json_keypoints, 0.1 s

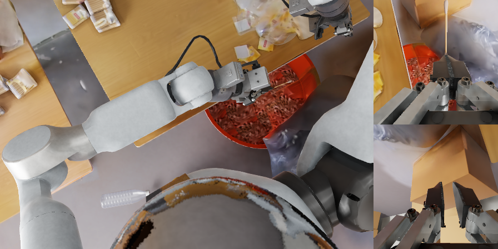R 250 -637 153, -31 -53 -79, 85 -53 3, 14. L 228 -358 130, -24 -75 -61, -95 30 -1, 2. Camera 93 -12 1006, 18 -10 -98, -50 -87 0
{"right": {"points": [286.2, -573.4, 247.5, 234.9, -628.0, 152.2, 264.2, -646.1, 153.1]}, "left": {"points": [256.7, -267.7, 203.3, 217.7, -354.6, 129.5, 239.1, -361.4, 129.7]}}

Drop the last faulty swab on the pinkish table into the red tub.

{"right": {"points": [286.1, -573.3, 247.5, 234.6, -627.7, 152.1, 264.4, -646.2, 153.0]}, "left": {"points": [257.1, -267.6, 203.6, 211.9, -352.5, 129.6, 245.6, -363.4, 129.9]}}
